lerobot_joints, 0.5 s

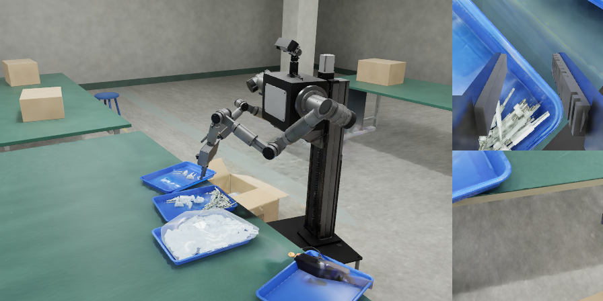R joints 65 -69 -68 -137 28 66 1, 312 -409 111, 77 -1 -64, 0 -100 2, 92. L joints -119 -128 130 -72 5 102 -14, 442 -28 89, 16 -21 -96, -60 -80 8, 28. Camera 942 1677 864, -32 -88 -34, -94 34 0
{"right_j1.pos": 65.0, "right_j2.pos": -69.3, "right_j3.pos": -68.3, "right_j4.pos": -137.1, "right_j5.pos": 28.2, "right_j6.pos": 65.5, "right_j7.pos": 1.1, "right_grip.pos": 100, "left_j1.pos": -119.2, "left_j2.pos": -127.9, "left_j3.pos": 130.2, "left_j4.pos": -71.5, "left_j5.pos": 5.3, "left_j6.pos": 102.0, "left_j7.pos": -14.0, "left_grip.pos": 31}

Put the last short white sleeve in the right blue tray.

{"right_j1.pos": 65.0, "right_j2.pos": -69.3, "right_j3.pos": -68.3, "right_j4.pos": -137.1, "right_j5.pos": 28.2, "right_j6.pos": 65.5, "right_j7.pos": 1.1, "right_grip.pos": 100, "left_j1.pos": -127.8, "left_j2.pos": -125.6, "left_j3.pos": 115.0, "left_j4.pos": -66.2, "left_j5.pos": 9.3, "left_j6.pos": 110.7, "left_j7.pos": -54.9, "left_grip.pos": 41}
